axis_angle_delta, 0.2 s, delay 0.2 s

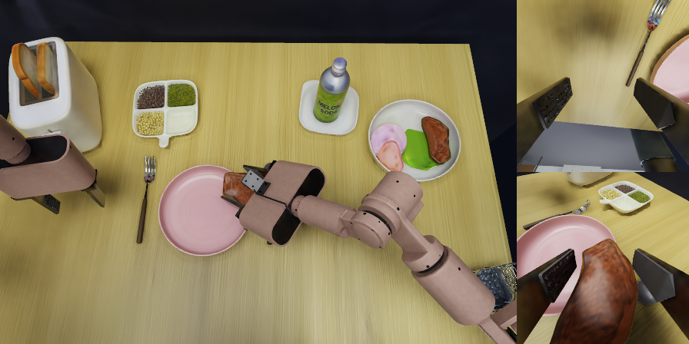R 503 73 77, 41 63 -66, 85 -53 2, 71. L 444 376 128, -13 -3 -99, 17 -99 0, 81. Camera 261 -3 802, 35 5 -94, 4 -100 -4

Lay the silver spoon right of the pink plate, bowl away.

right position: -0.6 6.1 -0.3; rotation: 0.17 0.14 0.98 4.8; gripper: 6.0
left position: -0.3 1.7 0.0; rotation: 0.91 -0.06 0.41 1.0; gripper: 8.2
